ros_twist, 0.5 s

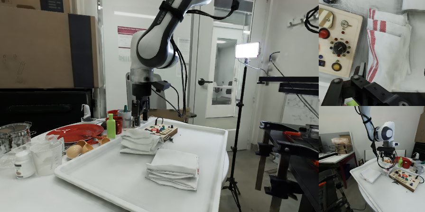R 638 -25 116, 0 0 -100, -18 98 0, 88. Camera 329 489 303, 40 -90 -18, -91 -41 2

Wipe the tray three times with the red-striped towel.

twist: {linear: {x: 0.001, y: -0.001, z: -0.070}, angular: {x: 0.00, y: 0.00, z: 0.00}}
gripper: {position: 0.088}
